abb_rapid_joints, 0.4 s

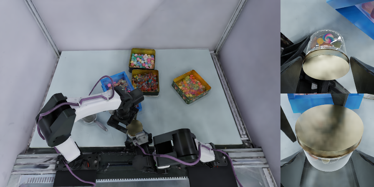R joints 96 128 32 73 78 20, 134 28 21, 95 29 -8, 29 -96 3, 80. L joints -52 98 65 -61 -4 -114, 163 57 73, 1 6 -100, 88 -48 -2, 81. Camera -142 16 859, 53 -2 -85, -3 -100 1
T_ROB_R: MoveAbsJ [95.7,127.5,32.3,73.2,77.7,19.8], vmax, fine, tool0;
T_ROB_R: g_MoveTo 80.2;
T_ROB_L: MoveAbsJ [-51.9,97.8,65.1,-60.7,-3.5,-113.7], vmax, fine, tool0;
T_ROB_L: g_MoveTo 81.4;

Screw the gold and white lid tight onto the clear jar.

T_ROB_R: MoveAbsJ [95.7,127.6,32.6,74.0,77.9,19.8], vmax, fine, tool0;
T_ROB_R: g_MoveTo 39.9;
T_ROB_L: MoveAbsJ [-51.6,101.4,66.4,-59.4,-5.1,-95.2], vmax, fine, tool0;
T_ROB_L: g_MoveTo 40.3;
